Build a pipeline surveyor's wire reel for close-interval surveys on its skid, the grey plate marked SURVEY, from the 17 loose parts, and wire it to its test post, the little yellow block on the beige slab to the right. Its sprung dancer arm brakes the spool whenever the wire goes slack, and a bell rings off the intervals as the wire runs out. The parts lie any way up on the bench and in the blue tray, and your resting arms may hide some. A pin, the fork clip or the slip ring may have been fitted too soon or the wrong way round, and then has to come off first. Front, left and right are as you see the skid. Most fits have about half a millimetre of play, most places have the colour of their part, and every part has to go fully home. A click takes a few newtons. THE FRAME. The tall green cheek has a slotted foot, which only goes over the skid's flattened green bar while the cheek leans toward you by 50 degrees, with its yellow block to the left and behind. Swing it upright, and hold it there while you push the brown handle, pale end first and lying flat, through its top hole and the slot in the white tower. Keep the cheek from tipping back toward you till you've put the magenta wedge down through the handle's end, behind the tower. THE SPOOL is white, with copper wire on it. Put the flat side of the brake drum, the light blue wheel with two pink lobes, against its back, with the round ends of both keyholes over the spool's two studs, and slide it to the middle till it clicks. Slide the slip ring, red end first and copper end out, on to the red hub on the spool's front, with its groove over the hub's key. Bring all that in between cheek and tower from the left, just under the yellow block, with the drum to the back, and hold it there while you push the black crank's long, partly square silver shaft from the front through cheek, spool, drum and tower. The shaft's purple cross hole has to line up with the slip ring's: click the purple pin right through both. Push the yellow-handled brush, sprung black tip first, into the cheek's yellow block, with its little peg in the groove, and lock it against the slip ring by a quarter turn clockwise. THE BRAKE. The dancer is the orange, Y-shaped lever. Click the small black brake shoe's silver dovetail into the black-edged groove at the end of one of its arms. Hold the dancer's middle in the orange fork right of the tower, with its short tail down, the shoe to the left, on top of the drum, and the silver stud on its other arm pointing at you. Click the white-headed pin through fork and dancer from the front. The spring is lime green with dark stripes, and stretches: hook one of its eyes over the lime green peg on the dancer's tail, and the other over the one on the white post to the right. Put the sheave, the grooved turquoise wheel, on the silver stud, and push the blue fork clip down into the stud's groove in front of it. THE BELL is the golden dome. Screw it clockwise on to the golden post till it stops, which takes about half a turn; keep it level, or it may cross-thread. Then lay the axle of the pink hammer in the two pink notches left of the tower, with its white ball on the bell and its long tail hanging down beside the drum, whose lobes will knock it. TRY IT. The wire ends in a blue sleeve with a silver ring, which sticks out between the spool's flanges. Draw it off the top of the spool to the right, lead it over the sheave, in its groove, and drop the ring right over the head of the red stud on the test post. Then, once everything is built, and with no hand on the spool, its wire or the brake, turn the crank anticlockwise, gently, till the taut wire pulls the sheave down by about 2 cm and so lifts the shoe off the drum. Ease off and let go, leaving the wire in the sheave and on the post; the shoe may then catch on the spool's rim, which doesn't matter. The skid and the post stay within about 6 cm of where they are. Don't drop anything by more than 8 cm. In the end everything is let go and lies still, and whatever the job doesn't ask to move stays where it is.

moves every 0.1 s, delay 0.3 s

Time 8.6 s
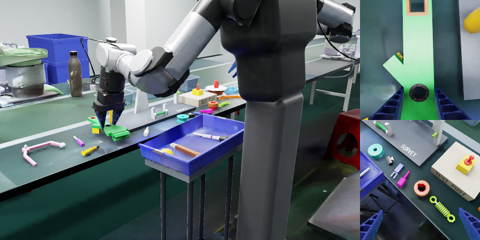C519 R560577626431572497496500600104e665520599 L436610541478596519572503569042e486546477

L499485501
L498490502e494493496
L498496501e495494497
hold
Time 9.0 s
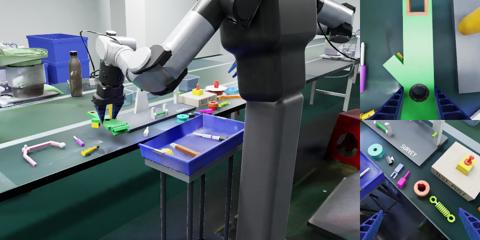C519 R560577626431572497496500600104e665520599 L436604541478596519572503569042e484545476

hold
hold
hold
R498501500500501501500e500501499
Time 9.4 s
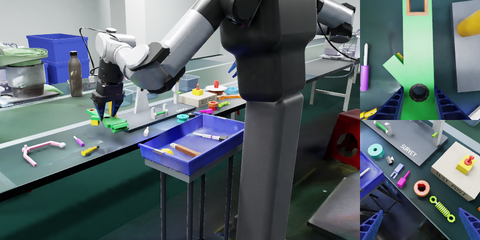C519 R560577626431572497496500600104e665520599 L436603541478596519572503569042e483543476

R492502498500501503500e499503499
R483504494499502506500e498506499
R474504490498503509500e496508500
R468504484498503512500e496510500
R463501477497503514500e495511500
R462497469495502516500e494512500
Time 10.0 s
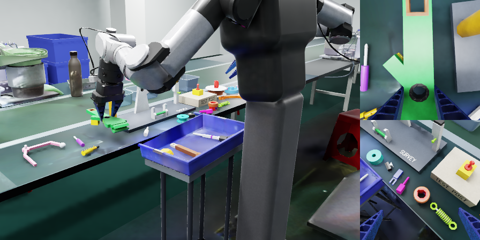C519 R555578625426568499498500600104e664521599 L436603541478596519572502569042e483543476

R461490463495500518500e494512499
R464485457493500519500e494512499
R467479452492498520500e494511499
R473475449491497520500e494511499
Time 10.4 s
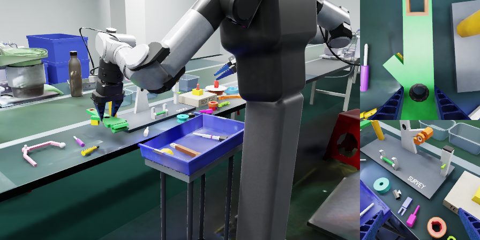C519 R540578616414550500502503600104e662526599 L436603541478596519572502569042e483543476

R479472451491497518500e494510499
R486471454491496516500e495508499
R490472460492496514500e496507500
R495479470493497511500e497505499
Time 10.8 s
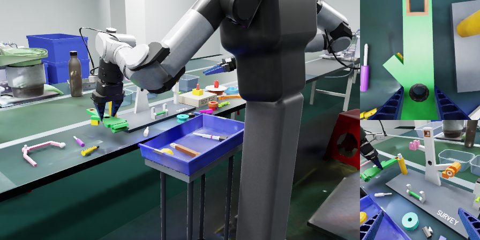C519 R526567595402521493496515599104e659530599 L436603541478596519572502569042e483543476

R498486482496498507500e498503499
R499495493e499501499
R499498499
hold
